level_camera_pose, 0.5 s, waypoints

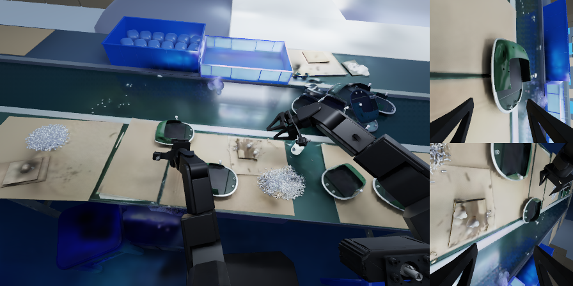R 260 592 472, -77 64 -5, -64 -77 3, 64. L -136 678 447, -41 54 74, 9 -78 62, 64. Camera 775, 4 82 57, 100 -5 0
R565648368423564495436423503064 L466669362459554574509422562064

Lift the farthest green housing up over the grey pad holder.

R565648368423564495436423503065 L458682379454554571502421562065
